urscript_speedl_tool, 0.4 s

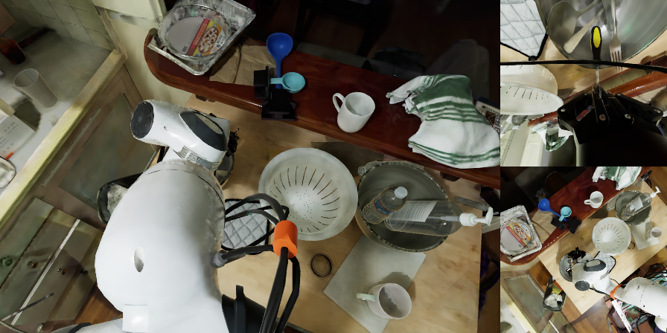R -45 719 431, 43 82 38, -52 -12 85, 7. Camera 897, 0 90 43, 100 0 0

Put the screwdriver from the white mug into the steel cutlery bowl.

speedl(in_tool([0.017, -0.002, 0.020, 0.02, -0.01, -0.02]), a=5)
rq_move(255)
